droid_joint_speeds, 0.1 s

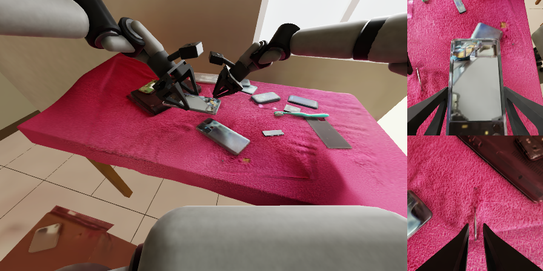R joints -88 33 -78 -77 53 14 -58, 546 9 53, -2 65 -76, 100 4 1, 19. L joints -106 56 -95 -93 56 -6 -74, 423 93 108, -19 -61 -77, -95 30 0, 72. Torso joints 339. Base. Camera 64 58 329, 70 -1 -72, 0 -100 1

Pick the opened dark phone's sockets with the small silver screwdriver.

[0.12, 0.00, 0.00, 0.00, -0.04, -0.04, 0.04, 0.78, 0.00, 0.00, 0.00, 0.00, 0.00, 0.00, 0.00, 0.39, 0.000, 0.000, 0.000, 0.00]
